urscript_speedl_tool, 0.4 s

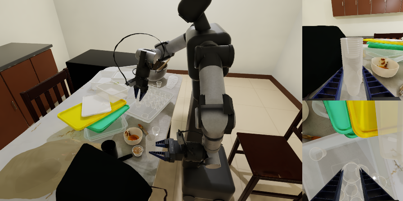R -88 607 920, -24 94 -23, -68 0 73, 40. L 0 613 514, -99 -14 3, 3 0 100, 43. Camera 707, 0 56 83, 100 0 0

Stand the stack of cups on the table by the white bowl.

speedl(in_tool([-0.006, 0.002, 0.040, 0.00, 0.00, 0.00]), a=5) # right
rq_move(162) # right
speedl(in_tool([-0.024, 0.001, -0.003, 0.00, 0.00, 0.00]), a=5) # left
rq_move(155) # left
